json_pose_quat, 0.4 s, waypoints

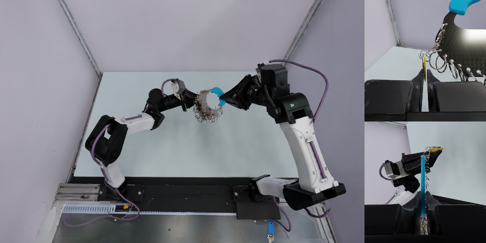R 264 -130 397, 65 54 -53, -13 -61 -78, 6. L 357 -53 277, 26 -95 17, -96 -27 -1, 4. Camera -184 8 967, 52 2 -86, 1 -100 -1
{"right": {"position": [0.264, -0.130, 0.397], "rotation": [0.388, -0.850, 0.211, -0.287], "gripper": 0.006}, "left": {"position": [0.357, -0.053, 0.277], "rotation": [0.462, 0.510, -0.391, 0.612], "gripper": 0.004}}

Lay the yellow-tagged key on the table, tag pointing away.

{"right": {"position": [0.261, -0.130, 0.392], "rotation": [0.446, -0.770, 0.392, -0.234], "gripper": 0.000}, "left": {"position": [0.351, -0.057, 0.273], "rotation": [0.487, 0.470, -0.349, 0.648], "gripper": 0.000}}
